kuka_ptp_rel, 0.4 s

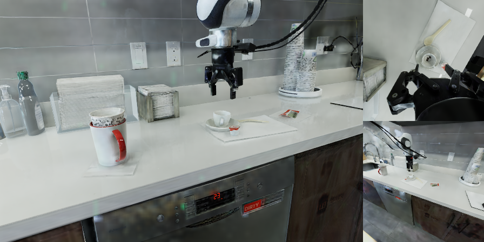R joints -12 31 12 -83 -8 116 -105, 711 -33 116, 1 -3 -100, -96 -28 0, 84. Camera 33 399 286, 88 -36 -30, -39 -92 -4

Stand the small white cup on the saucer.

PTP_REL {A1 -0.04, A2 -0.07, A3 0.15, A4 -0.16, A5 -0.25, A6 0.05, A7 0.31}
